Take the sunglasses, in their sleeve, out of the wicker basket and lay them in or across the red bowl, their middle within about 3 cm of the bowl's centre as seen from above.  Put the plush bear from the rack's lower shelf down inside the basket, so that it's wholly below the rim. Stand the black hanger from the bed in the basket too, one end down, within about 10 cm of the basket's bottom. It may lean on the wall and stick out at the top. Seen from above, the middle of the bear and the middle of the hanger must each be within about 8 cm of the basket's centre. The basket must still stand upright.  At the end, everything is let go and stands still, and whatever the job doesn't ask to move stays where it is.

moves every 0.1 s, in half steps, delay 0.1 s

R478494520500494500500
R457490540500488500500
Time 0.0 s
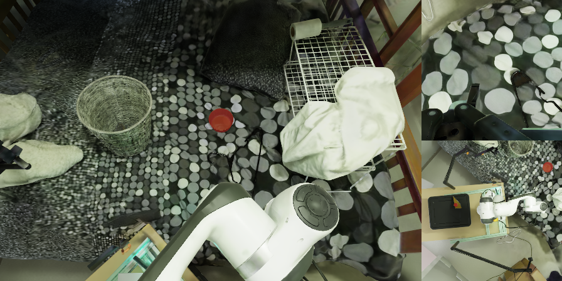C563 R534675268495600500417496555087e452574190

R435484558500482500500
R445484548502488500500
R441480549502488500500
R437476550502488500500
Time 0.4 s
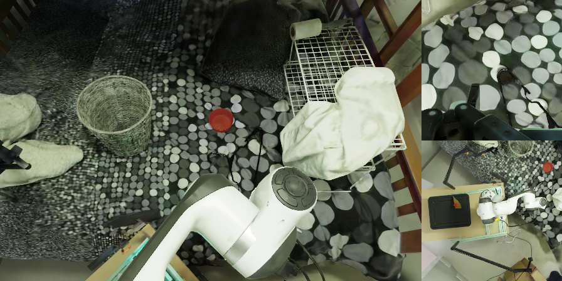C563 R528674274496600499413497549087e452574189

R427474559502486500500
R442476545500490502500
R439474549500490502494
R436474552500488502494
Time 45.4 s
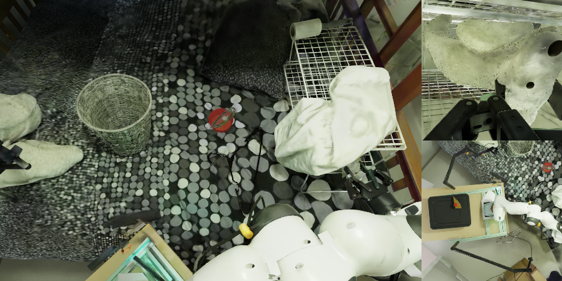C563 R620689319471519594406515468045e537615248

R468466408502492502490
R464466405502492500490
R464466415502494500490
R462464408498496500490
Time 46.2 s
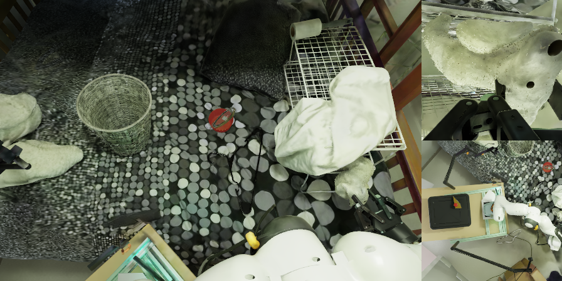C563 R618687295469527591408513464045e537609242

R438464422477502493490e432400474
R446470446483504494490e442416476
R446472456487504495490
R447474461488502498490
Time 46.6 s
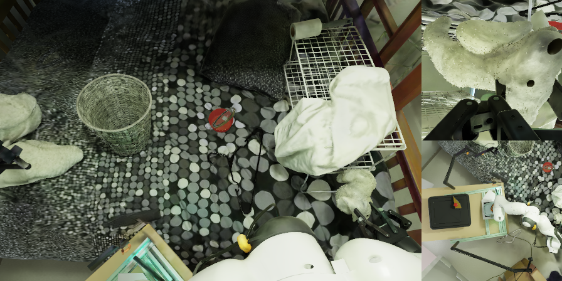C563 R615685285471540587408512464045e532601240

R449478461488502498490
R452478466490502498490
R455478468492502498490
R457478473
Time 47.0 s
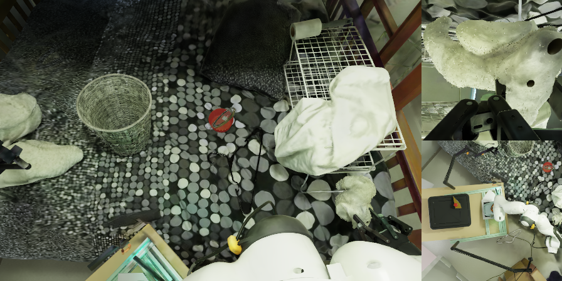C563 R613684281473547584407511464045e527596240

R457480473496500499490
R458482475496500499490
R458482475494500499490
R461482482
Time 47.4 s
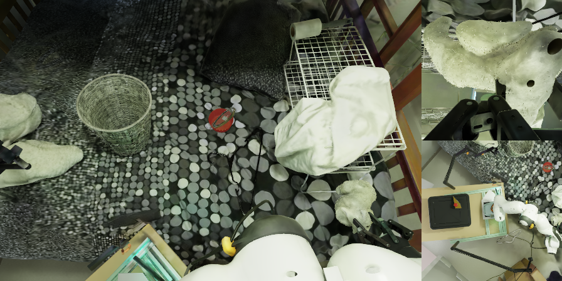C563 R612684278474551582407511464045e525593239

R462480486
R465482491
R465484491
R467486491
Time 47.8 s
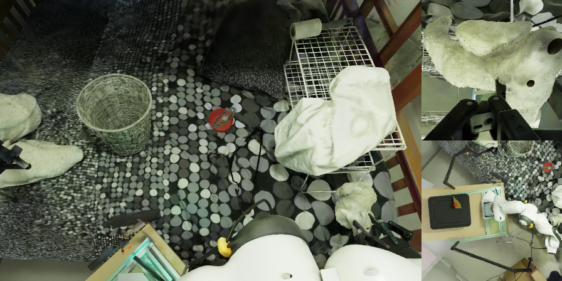C563 R611683277475553581407512464045e523592239

R467486491
R473486494
R480486496
R490490500
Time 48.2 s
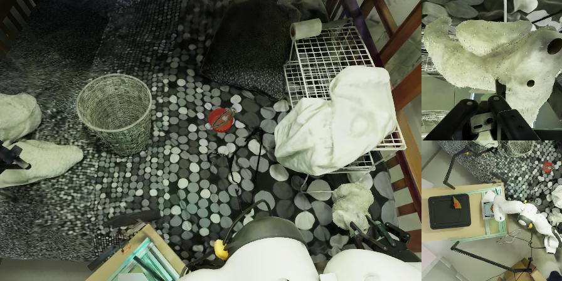C563 R608682275474552581407510464045e522590238

R496496501
hold
R504506503
R504506503
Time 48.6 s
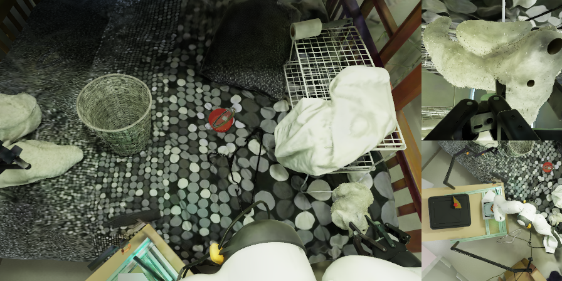C563 R606680275475551582407511464044e520588236

R504506501
R504504499
R505504497
R505504497
R505504497
R505504497
R505504497
R505502497
R504502499
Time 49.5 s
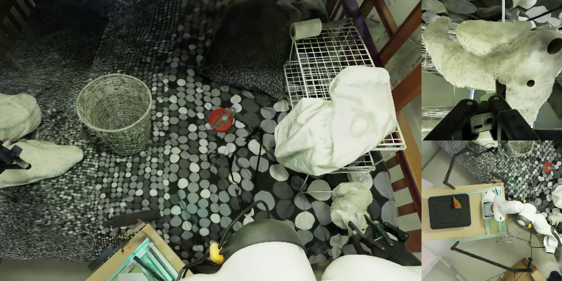C563 R606681276474551582407511464044e520588237

R504500499
R504498501
R504498501
hold
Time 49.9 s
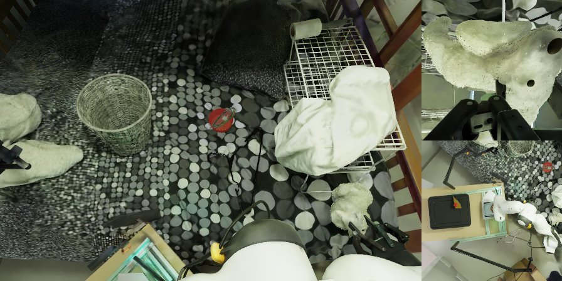C563 R607681275475552582407511464044e521589237

hold
hold
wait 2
R471486494492496498490
R444476486481492494490
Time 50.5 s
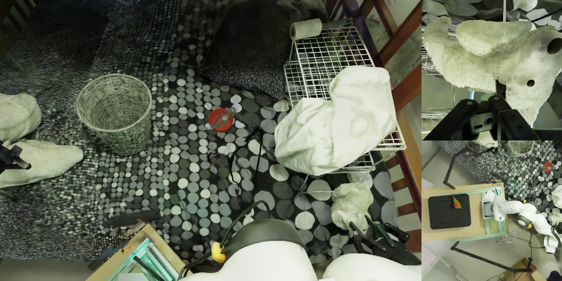C563 R607682275474552581407511464044e520588237

R424466482475490491490
R408452483472490488490
R395446485472492488490
R393448484474494489490
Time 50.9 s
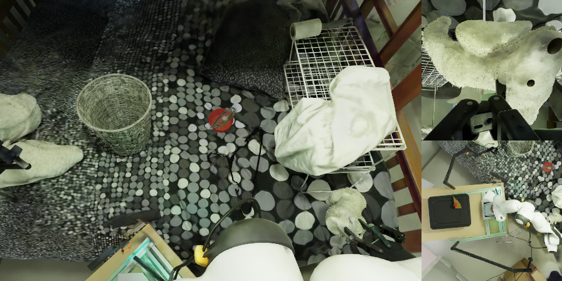C563 R600679271470564571411509455044e513583235

R387450485474494489490
R382454486476494489490
R386458491478494489490
R382458498482492490490
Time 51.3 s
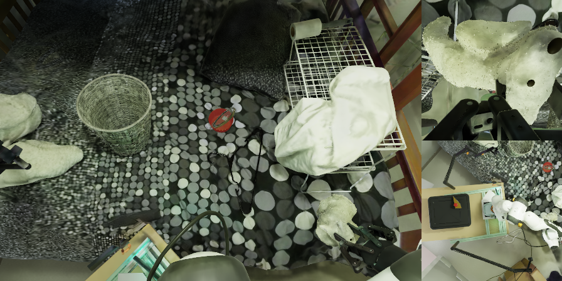C563 R588673267470578555415505447044e498574223

R380458506482492488490
R389464512484492489490
R390466520486492487490
R389468522486490487490
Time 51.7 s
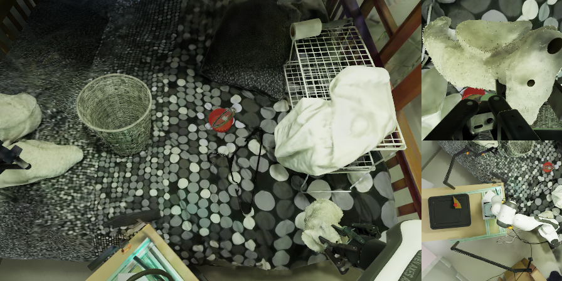C563 R575667266471586543419501441044e486570206

R398474522486492487490
R398476528489490485490
R401476535489490485490
R403478537491490486490
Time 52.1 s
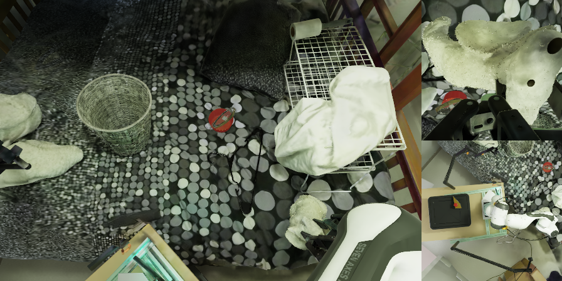C563 R562662269472590533423500436044e476570196

R403480543493490486490
R404482548493490486490
R404484550495490487490
R427492536496494489490
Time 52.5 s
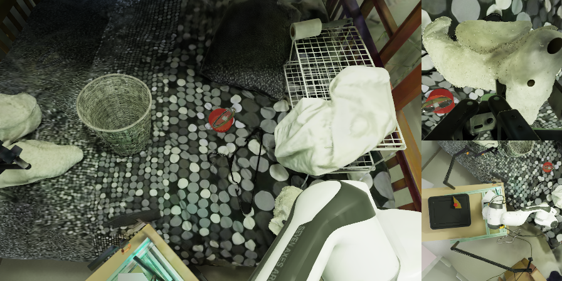C563 R550658276475593526428500431044e470571192

R429492539498494489490
R428492542498494489490
R420488551496492489490
R432492543498494489490
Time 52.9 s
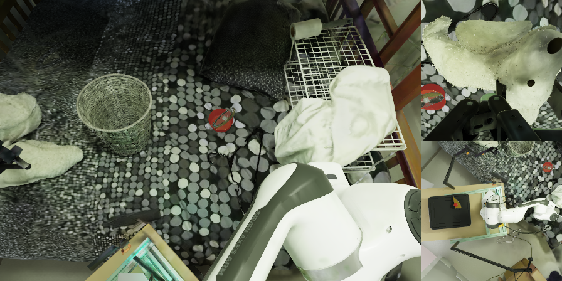C563 R541655282477595522431500428044e466572190

R427490546498492489490
R425490548498492489490
R417486555498490489490
R430490543500492492490
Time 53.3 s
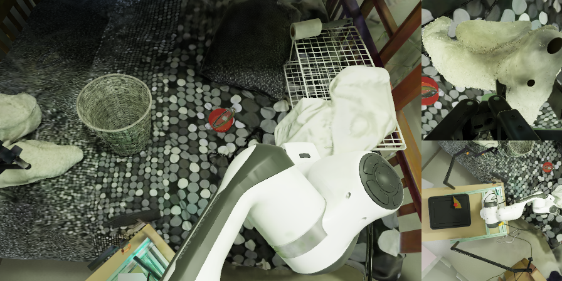C563 R532653289480596518434501425044e464572189

R430488545500492492490
R429486547498492491490
R421482555498492491490e507504487
R433482548499494494490e509502487
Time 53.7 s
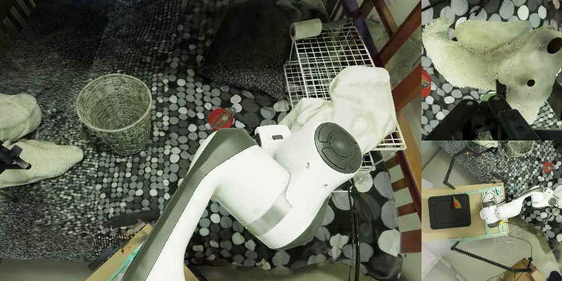C563 R522651296483597515439501421044e463572189

R433480550498492491490
R433480550498492491490
R427478557496490491490
R439482547496492491490
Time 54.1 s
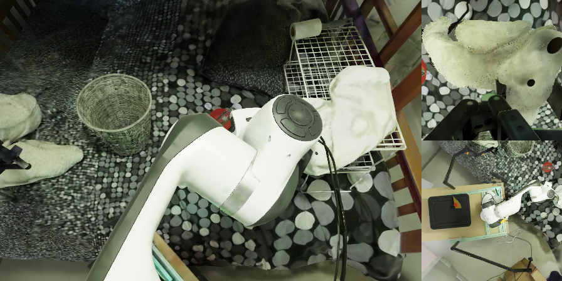C563 R513648303485598513442502418044e463572190

R439484549493492493490
R436484552493492493490
R431480559491490492490
R443484550493492493490
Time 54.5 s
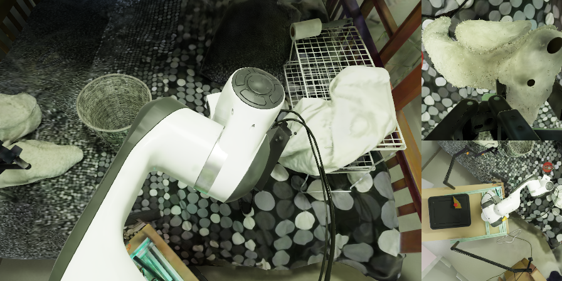C563 R505646309488599511446503416044e464572192

R441484551493492493490
R436484552493492493490
R427482557493490493490
R441486547495492493490
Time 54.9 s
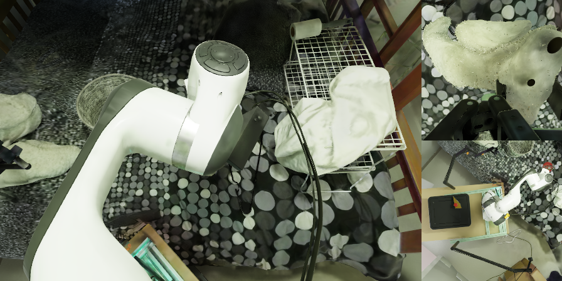C563 R495643317491599508451502413044e465570197

R437486550495492495490
R434486552495492495490
R425484556493492494490
R439486547495494495490
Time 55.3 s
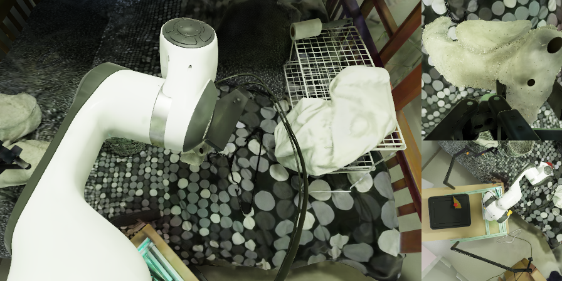C563 R486641323492600505455502410044e466569202

R435488548495494495490
R430488551497494495490
R421486555497492495490
R435488546497494495490
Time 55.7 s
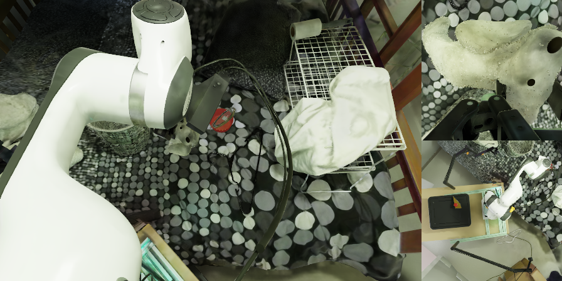C563 R476640330493600503459501409044e467569208

R431490547496494497490
R429490549496494497490
R417490555498492498490
R432492543498494498490
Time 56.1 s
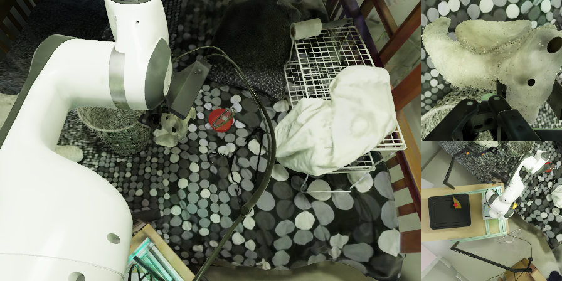C563 R467638336494600502463500407044e468568215

R428494544498494500490
R425494546498494500490
R416492552498494500490
R428492542
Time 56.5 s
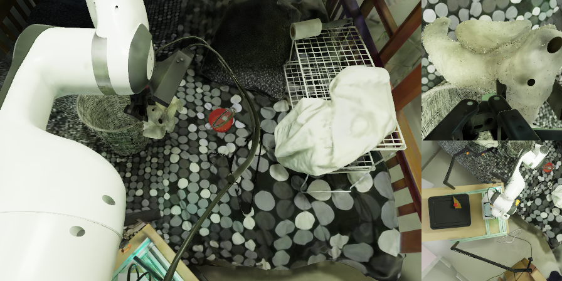C563 R457638342493600501467499406044e469569221

R424494544500494500490
R419496547500494502490
R410496551502494502490
R424496542
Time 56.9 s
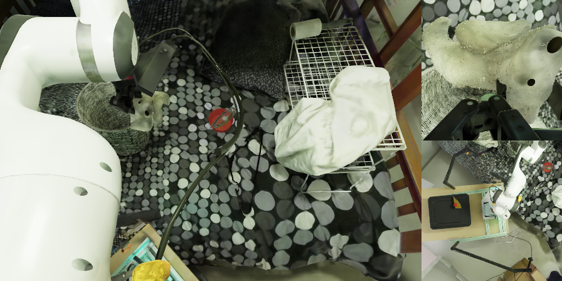C563 R447638348491600501470498405044e469570229

R420498543500494502490
R417498544501494504490
R406496548501494504490
R423496539
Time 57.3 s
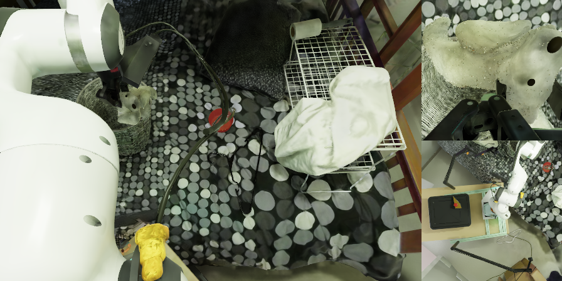C563 R439638353489599501473498404044e469571235

R416498542502496502490
R412498543501494504490
R402496549501494504490
R416496540502494502490
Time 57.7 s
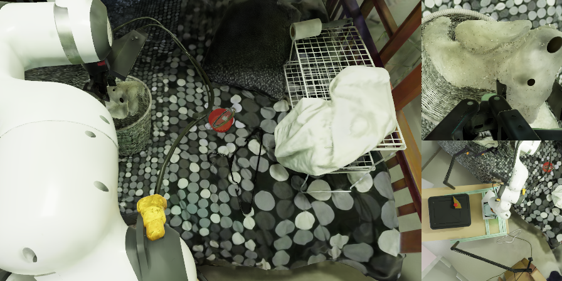C563 R427638360485599501476497403044e469574243

R414500542501494504490
R410502543501494504490
R403504545501494504490
R399520545501494504490
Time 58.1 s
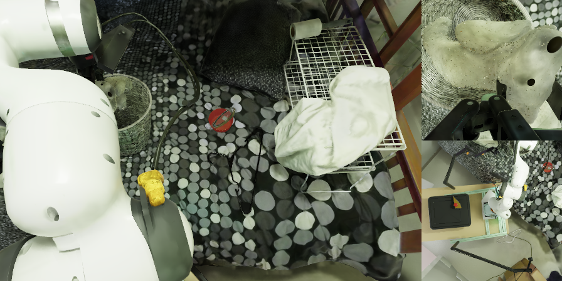C563 R417639365482598500479497402044e468578251

R399534545499494504490
R417532534
R431548529500498502490
R440562524498498502490
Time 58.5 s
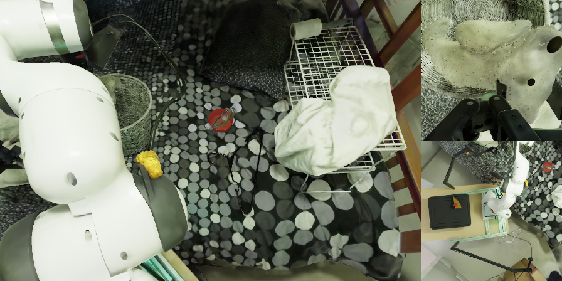C563 R407645370480598498483495402044e466584260

R449550518
R454560515
R457568512502500500490
R462568508
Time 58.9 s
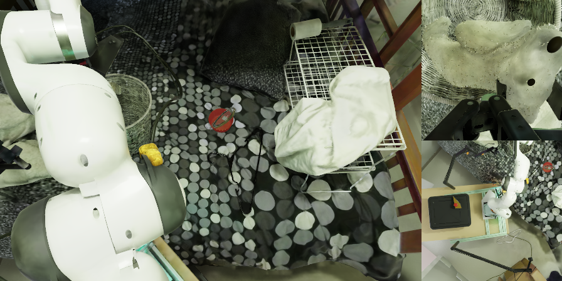C563 R404654372479598495483491402044e465588265

R465580503500500498490
R465588501501500496490
R467578499501500496490
R467582499501500496490
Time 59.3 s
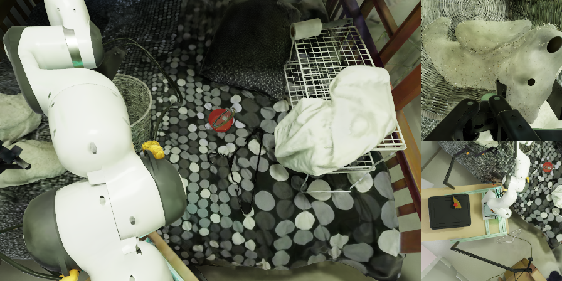C563 R402666373479597492484488402044e464591269

R469584500499500496490
R471570500
R471576502499500496490
R471580504499500496490
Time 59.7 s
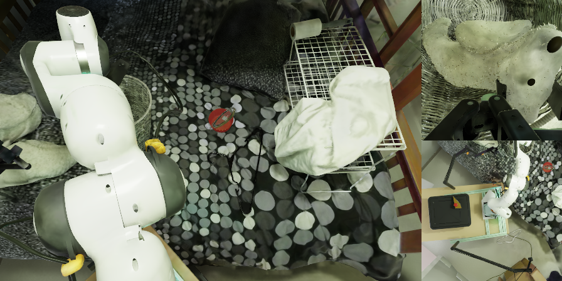C563 R401678373479597488484484403044e464595273

R471562504
R470566506501498496490
R468568508499498496490
R467568510499498496490
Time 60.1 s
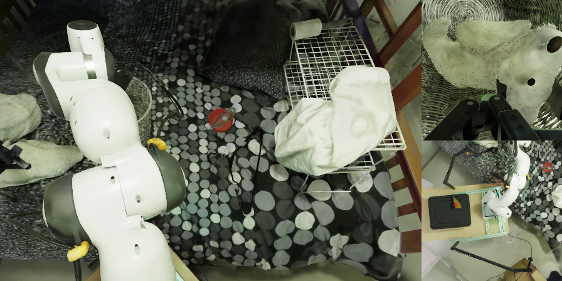C563 R401690373479596484484480403043e463600276

R465570513498498498490
R463566513498498498490
R461558510498498498490
R462540508
